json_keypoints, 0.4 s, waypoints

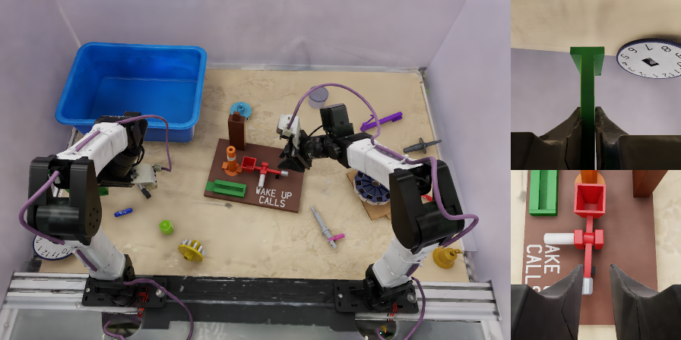R 338 -74 100, 15 84 -52, 99 -17 2, 25. L 250 416 103, -12 54 -83, -97 -23 0, 10. Camera -158 -1 963, 47 0 -88, 2 -100 2
{"right": {"points": [319.5, -175.4, 162.4, 315.5, -70.6, 99.8, 359.8, -78.2, 100.5]}, "left": {"points": [265.1, 350.6, 202.6, 235.9, 412.4, 102.8, 265.1, 419.1, 102.9]}}

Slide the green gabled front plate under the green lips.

{"right": {"points": [319.8, -174.9, 163.1, 315.5, -70.2, 100.4, 359.9, -77.7, 101.0]}, "left": {"points": [265.1, 324.6, 228.9, 215.3, 352.4, 122.8, 227.7, 368.0, 123.0]}}
